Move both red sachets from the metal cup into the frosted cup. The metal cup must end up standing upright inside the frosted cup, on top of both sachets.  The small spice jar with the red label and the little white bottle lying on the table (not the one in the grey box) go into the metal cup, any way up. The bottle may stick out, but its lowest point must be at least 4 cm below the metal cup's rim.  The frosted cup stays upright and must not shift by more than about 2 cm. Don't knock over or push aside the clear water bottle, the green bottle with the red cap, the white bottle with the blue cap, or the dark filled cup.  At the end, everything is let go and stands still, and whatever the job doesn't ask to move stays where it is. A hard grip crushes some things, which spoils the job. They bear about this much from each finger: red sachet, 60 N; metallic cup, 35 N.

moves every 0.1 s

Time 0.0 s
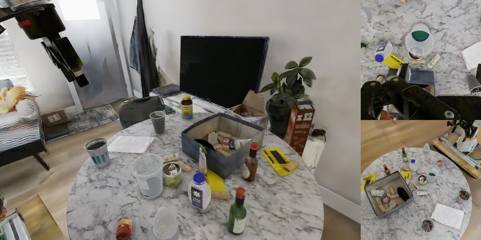C528 R434530353517598512430503571088e362472242

R496509509499502502460
R492519518498503504460
R488528527496507507460
R486534535495509510460
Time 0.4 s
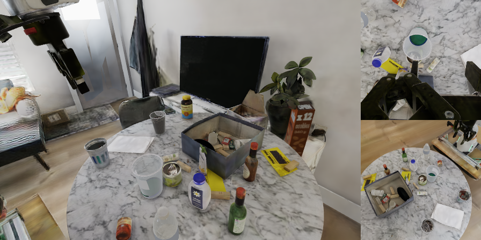C528 R432535356514599509431503573060e364469245

R486535539494511511468
R487534542494511512478
R488531544494512512487
R489530545494512513500
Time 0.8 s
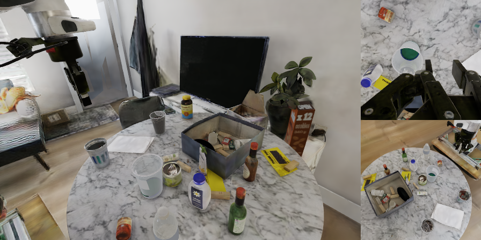C528 R427546365503600501438501579032e372462258

R489530545494513513500
R489530545494513513500
R489531544494513512500
R489531544494513512500
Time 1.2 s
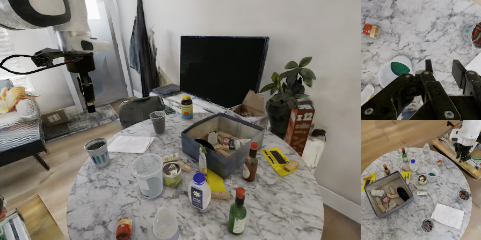C528 R423556375491599495447500585032e382456273

R489531545494513513500
R489531545494513513500
R489531546494513513500
R488531546494513513500
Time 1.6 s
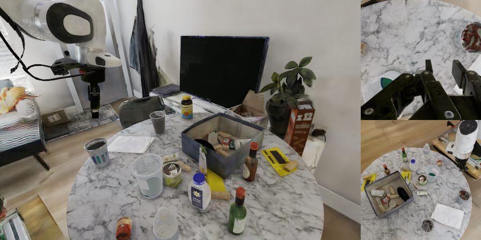C528 R419566384479597490457500590032e393455288

R487532546494513513500
R487532546494513513500
R487532546494513513500
R487531545494513513500
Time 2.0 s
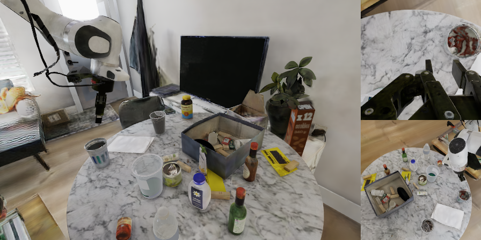C528 R415577394466593486466502594032e404458302

R487531546494513513500
R487531546494513513500
R486532546494513513500
R485532546494513513500
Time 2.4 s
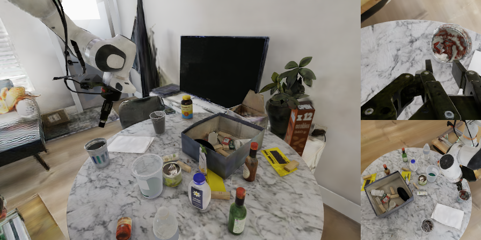C528 R411587404454587485476504597032e414465316

R485531546493513512500
R485529544493512512500
R488521536495510509500
R487517529496508508500
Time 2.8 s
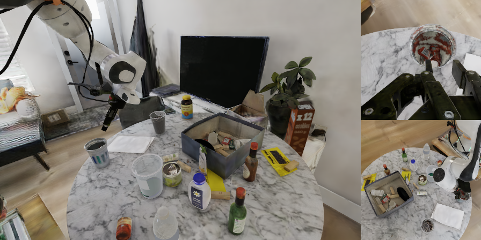C528 R408597414444582485485507599032e422474326

R488513522496507506500
R488510519497506505500
R488508516497505504500
R490507515498505503500
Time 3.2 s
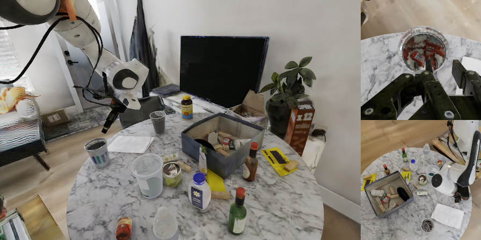C528 R405601417440579485488510599032e425479331

R491505513498504503500
R492505513499504502500
R493504513499504502500
R493504513499505502500
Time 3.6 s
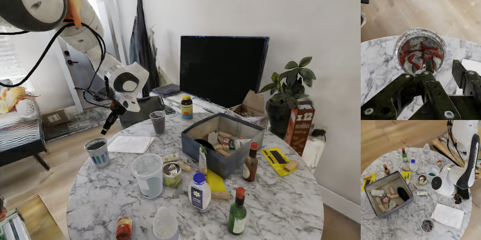C528 R403604418438577485488510599032e426482333

R494504512499505502500
R495502511499504501500
R497500510499504501500
R497499510500503500500
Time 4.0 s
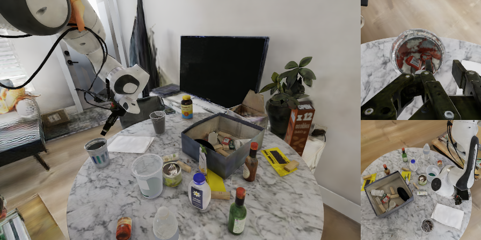C528 R402605419437576485489511599032e426483334

R498498509500503500500
R498497509500503500500
R498497509500503500500
R498498507
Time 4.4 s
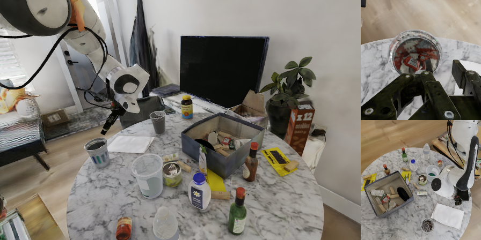C528 R402604420437576486491511599032e426483334

R499499505
R499500502
hold
hold
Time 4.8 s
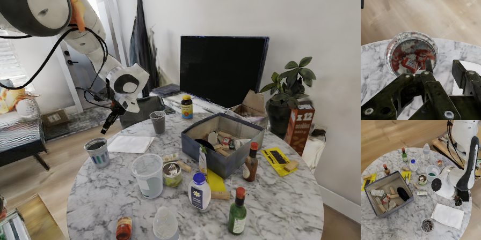C528 R402604421437576486492511599032e426483334

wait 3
R494506499
R487512499
R482518497
R480521495
R482520493
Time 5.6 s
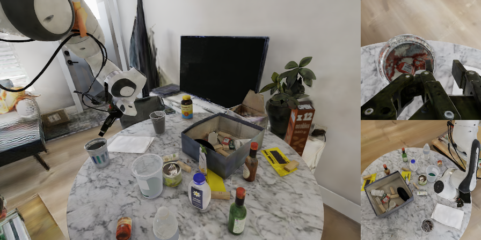C528 R397609422437576487492511599032e425485336

R487515493
R490511493
R493509493
R493508492
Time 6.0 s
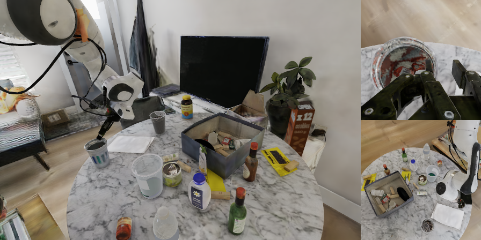C528 R394613421437576486492511599032e425487338

R493508492
R493508492
R493508492
R494507493
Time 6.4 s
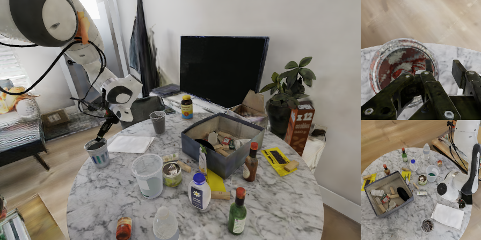C528 R392615421437576486492511599032e425487338

R495504493
R497502493
R498501493
R499501493
R499501493
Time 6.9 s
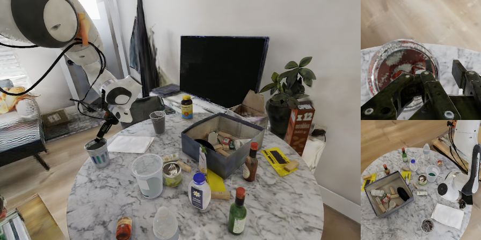C528 R391616421437576486492511599032e425488339

R499500494
R500498495
R500497497
R501496498
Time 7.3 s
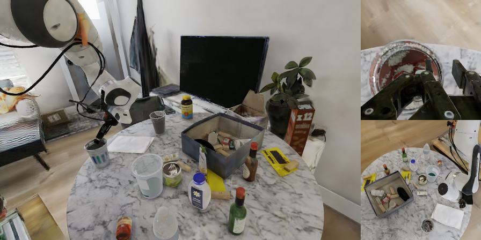C528 R391617420437576486493512599032e425487339

R501496498
R501497499
R501498499
hold
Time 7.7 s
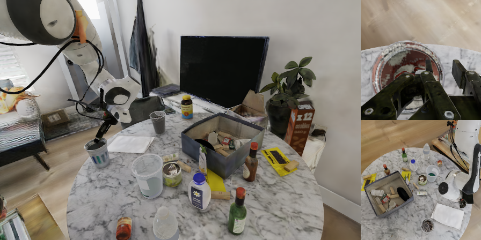C528 R391615419437577486492511599032e424486338

hold
hold
hold
hold
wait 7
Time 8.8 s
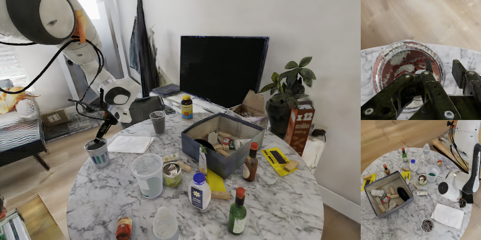C528 R391615419437576486492511599032e424486338

R500501500500500501468
R500501500500500501468
R500501500500500500472
R500502500499500500482
